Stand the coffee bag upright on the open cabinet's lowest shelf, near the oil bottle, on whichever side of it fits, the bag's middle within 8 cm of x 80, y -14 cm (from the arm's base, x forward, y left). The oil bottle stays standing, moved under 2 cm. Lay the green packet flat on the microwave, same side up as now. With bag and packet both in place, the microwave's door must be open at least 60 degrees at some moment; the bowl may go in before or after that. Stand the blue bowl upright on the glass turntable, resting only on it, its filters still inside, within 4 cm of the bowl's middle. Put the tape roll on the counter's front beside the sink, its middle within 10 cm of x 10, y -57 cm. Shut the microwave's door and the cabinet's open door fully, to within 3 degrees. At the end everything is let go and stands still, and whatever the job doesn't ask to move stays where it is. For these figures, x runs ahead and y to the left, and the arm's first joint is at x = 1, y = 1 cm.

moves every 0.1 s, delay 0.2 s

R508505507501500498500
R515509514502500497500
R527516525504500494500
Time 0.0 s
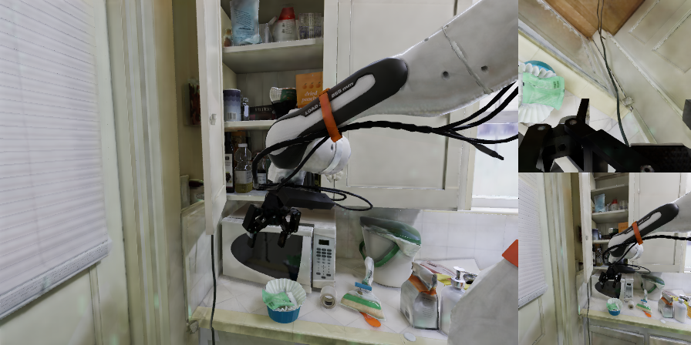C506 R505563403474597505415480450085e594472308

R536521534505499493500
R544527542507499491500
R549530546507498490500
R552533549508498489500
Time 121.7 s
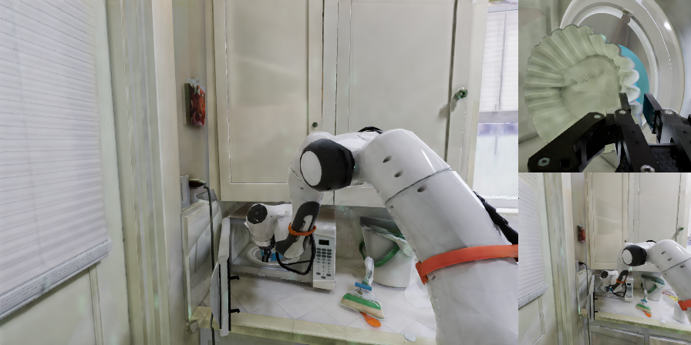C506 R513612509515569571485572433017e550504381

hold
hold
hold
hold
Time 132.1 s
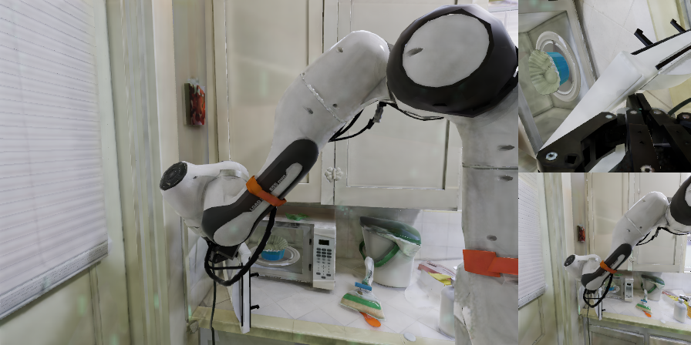C506 R486576428528573562456567441001e562473336

R547498506500496500499
R547497508500496499499
R542497508500496499499
R544498512500496499499
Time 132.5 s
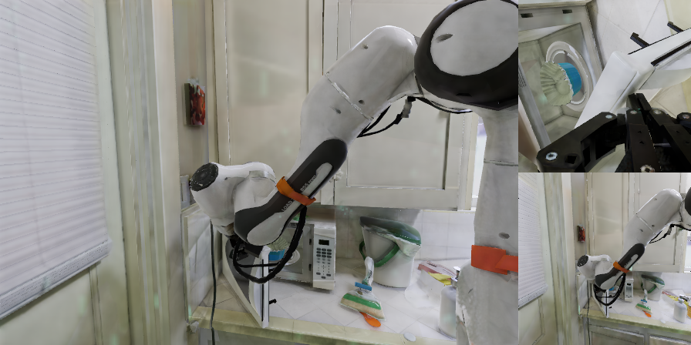C506 R500576433527572564457568441001e570471334

R545498515500496499499
R541498513500496499499
R542497516500496499499
R542497518500496499499
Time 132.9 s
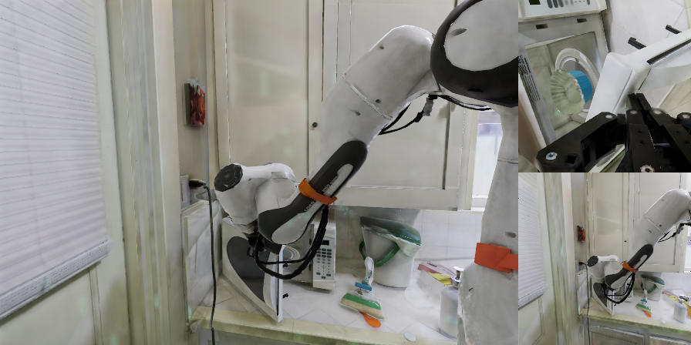C506 R510576438526571565458569441001e575470332

R537497516500496499499
R537497520500496499499
R537498523501496499499
R532498519501497499499
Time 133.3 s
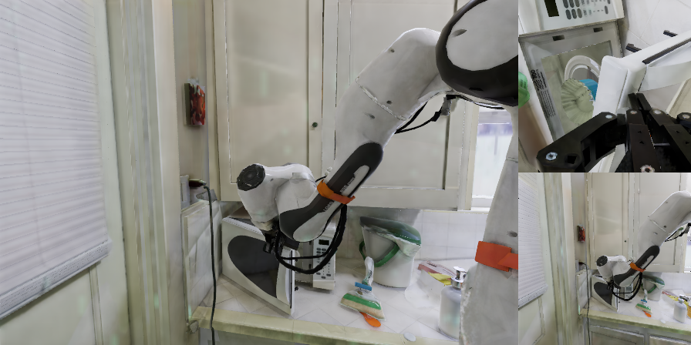C506 R520576446525570567460570441001e579470332

R533498523500497499499
R532499526500496499499
R525499522500496499499
R525500526501497499499
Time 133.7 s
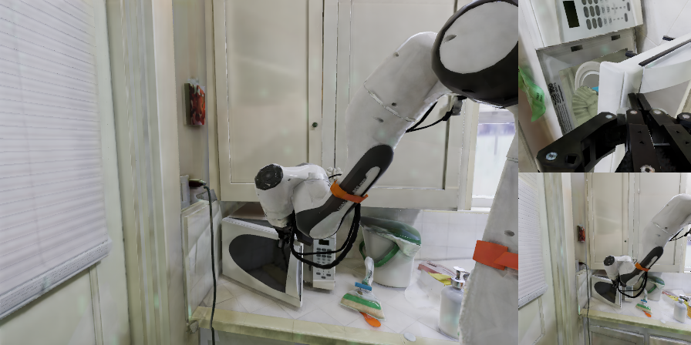C506 R530575454523569568461571441001e580470333

R524500530501497498499
R523499534501496498499
R523499538501496498499
R520499537501496498499
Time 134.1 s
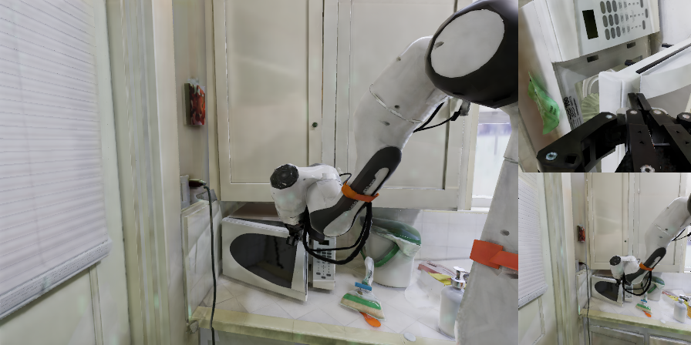C506 R537575460522568570462572441001e581470334

R517499534501497498499
R510500525501497498499
R507500522
R505499520
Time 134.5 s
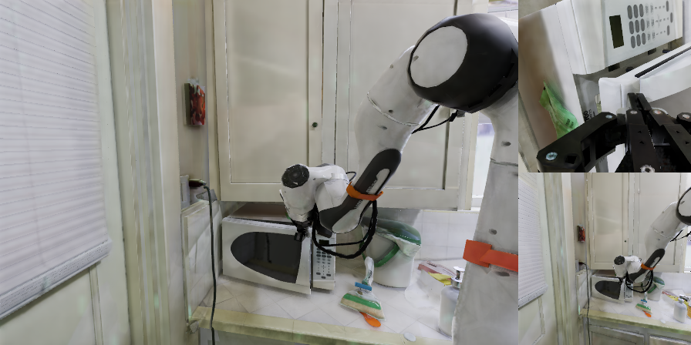C506 R543575469521567571464573442001e579471338

R504499516
R504498517
R504498516
R504498516
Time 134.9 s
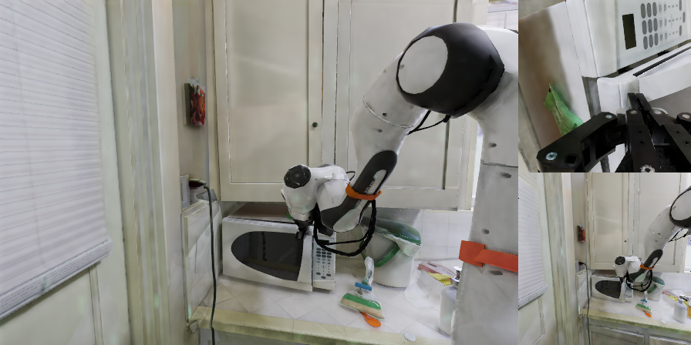C506 R545575473521567571465573442001e577472341

R504499516
R504499516
R503499516
R503499514
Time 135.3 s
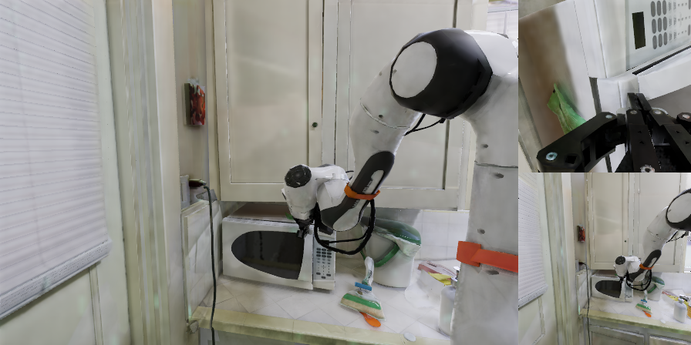C506 R545575476521567572465574442001e576472343

R502499511
R502499508
R501499506
R501499505
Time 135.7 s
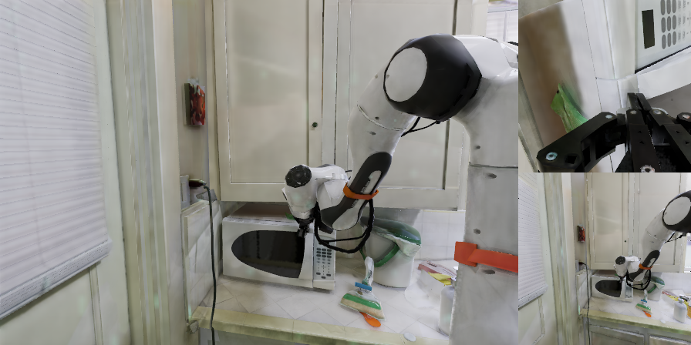C506 R546575478521566572466574442001e575473345

R501498505
R502498505
R502498505
R502498505
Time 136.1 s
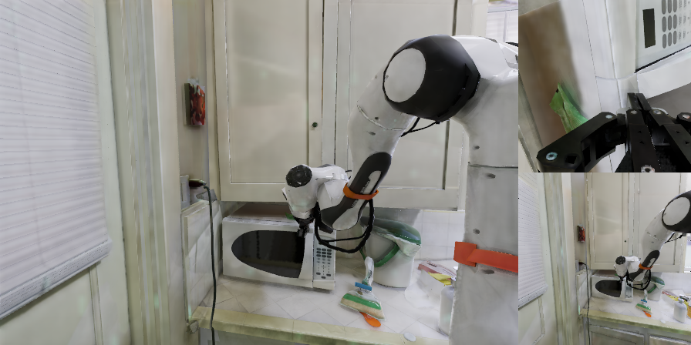C506 R546575478520567572467574441000e575473345

R502498505
R499498495
R496498485
R493498472500501500514
R489497459
R490493451500502500518
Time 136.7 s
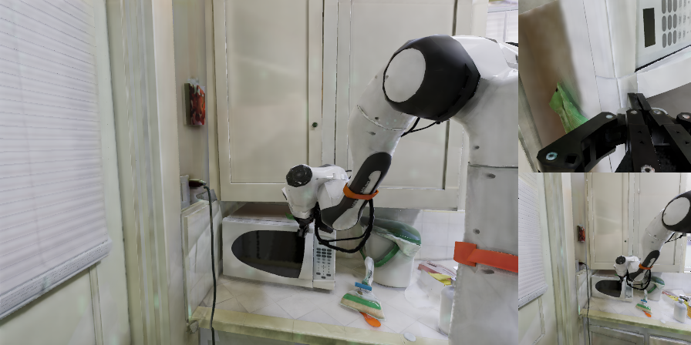C506 R545576478520567572467573441003e576472344

R492489448501502500508
R495486452501502500522
R497485456501502501516
R499486459501502501531
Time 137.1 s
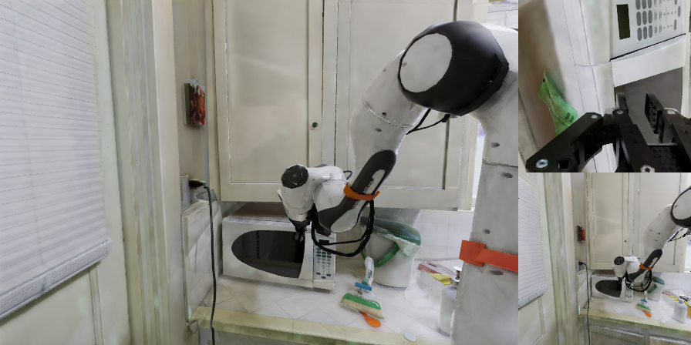C506 R541575470520567572468573440021e578471339

R499487461500503500522
R499488461500503500530
R498489462500503500521
R498489463499502500529
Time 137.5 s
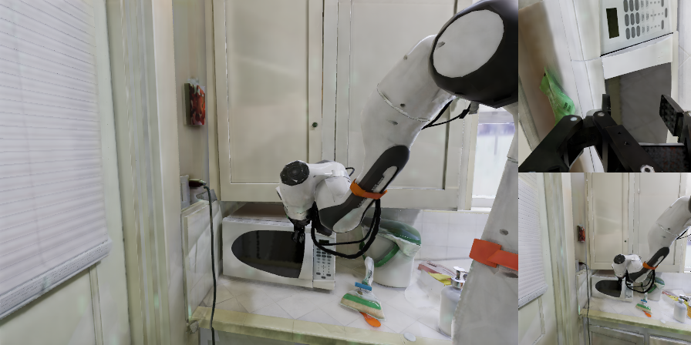C506 R539571461519566572467574441056e583470332

R499490463499502500519
R502492470499502499515
R504495476499501499510
R505498482
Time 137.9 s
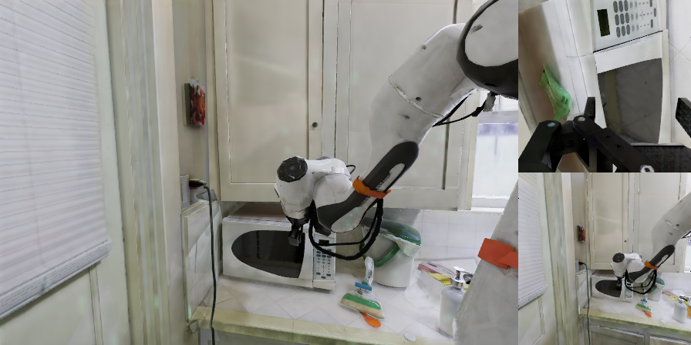C506 R537568455519567572466573441079e587470328

R505499485
R505500486
R505500487
R504499488
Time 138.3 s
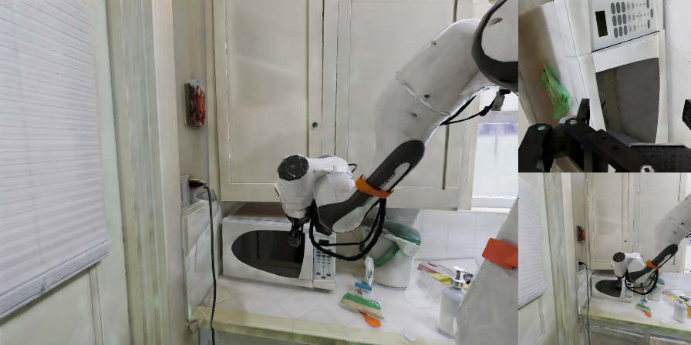C506 R537568453519567572466573441085e589470325

R502498491
R501498495
hold
hold
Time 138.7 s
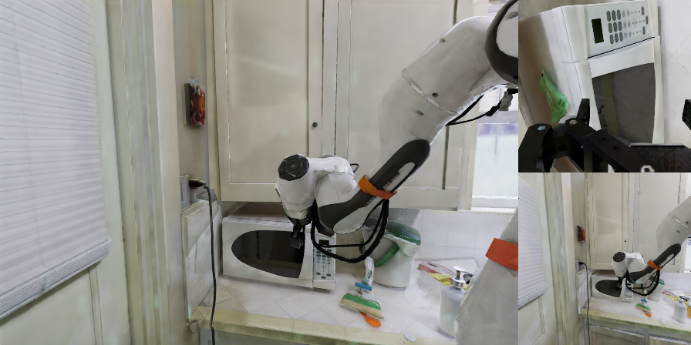C506 R538567450520567571466573441085e590470323

R499501502
R499501502
R499501502
R499501502
R499501502
R499501502
R499501502
R499501502
R499501502
R499501502
R499500502
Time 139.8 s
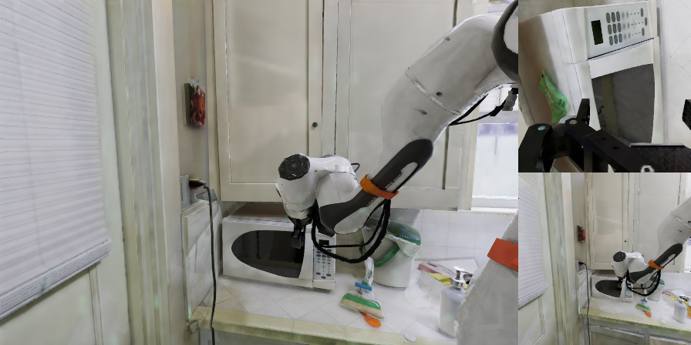C506 R538567450520567571466573441085e591470323

R499499503
R499498503
R499498502
hold
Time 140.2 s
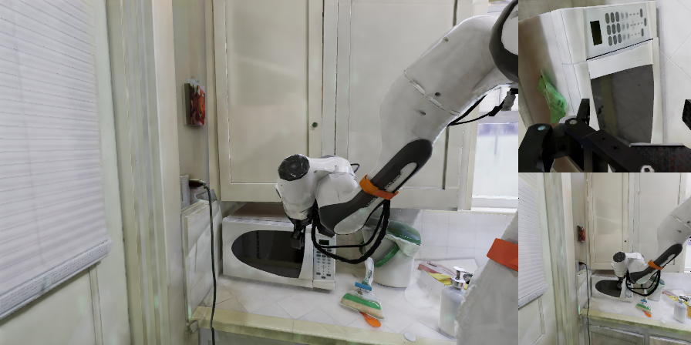C506 R538568450520567571466573441085e591470323

hold
hold
hold
hold
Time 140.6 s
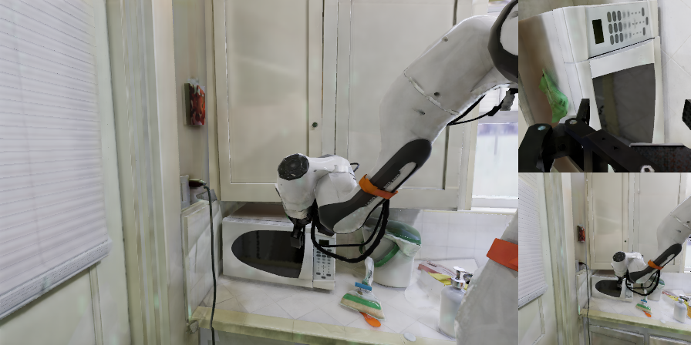C506 R538567450520567571466573441085e591470323

hold
hold
hold
hold
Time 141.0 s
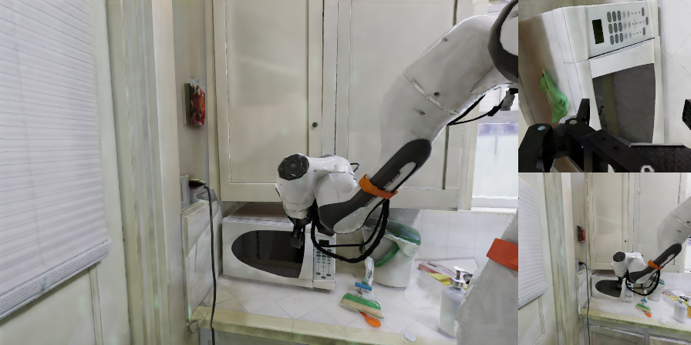C506 R538567450520567571466573441085e591470323

hold
hold
hold
hold
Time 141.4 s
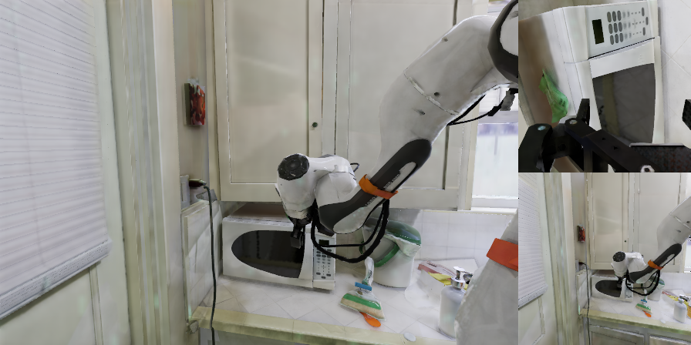C506 R538567450520567571466573441085e591470323

hold
hold
hold
hold
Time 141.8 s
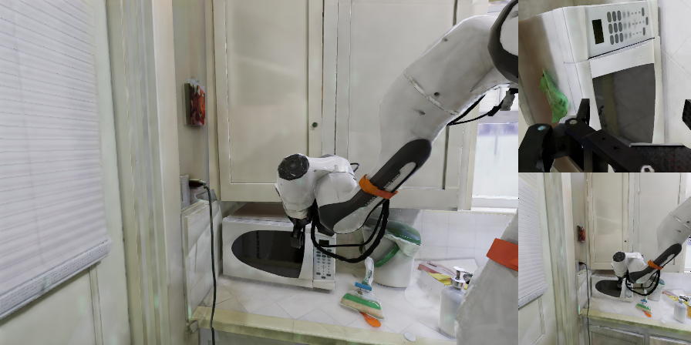C506 R538567450520567571466573441085e591470323

done
